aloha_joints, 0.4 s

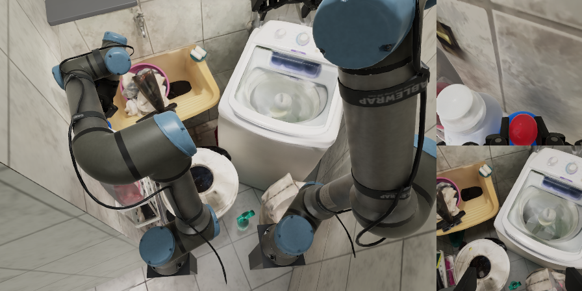R joints -43 -80 -41 -128 71 42, 372 -148 1533, 50 1 -87, 2 -100 0, 88. L joints -66 -106 -84 -103 126 -124, 459 449 1084, -53 44 -73, 64 77 0, 28. Camera -132 25 1874, 49 -3 -87, -7 -100 -1
[-1.159, -1.851, -1.458, -1.800, 2.198, -2.172, 0.32, -0.747, -1.393, -0.712, -2.242, 1.234, 0.737, 1.00]

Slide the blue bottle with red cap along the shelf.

[-1.116, -1.842, -1.495, -1.743, 2.216, -2.122, 0.00, -0.747, -1.393, -0.712, -2.242, 1.234, 0.737, 1.00]
